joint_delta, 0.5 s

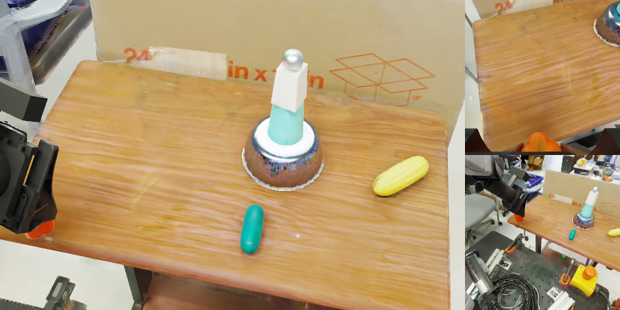R joints 34 107 77 -28 31 38, 398 187 74, 66 -18 -73, -25 -97 1, 44. Camera 80 -147 639, 62 17 -77, 27 -96 0

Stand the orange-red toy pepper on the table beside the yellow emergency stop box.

R502485504491504505495
